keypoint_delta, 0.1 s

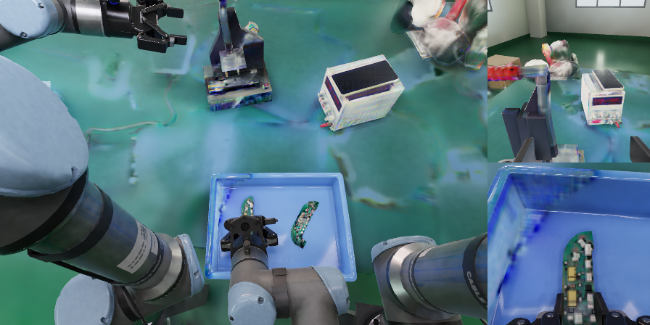R -40 742 138, -5 82 57, 100 0 9, 32. L -168 450 546, 92 34 16, 17 0 -98, 87. Camera 764, -7 91 40, 100 7 0

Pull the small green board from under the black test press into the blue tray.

R500500500526501503474501498 L500500500501500495499500504
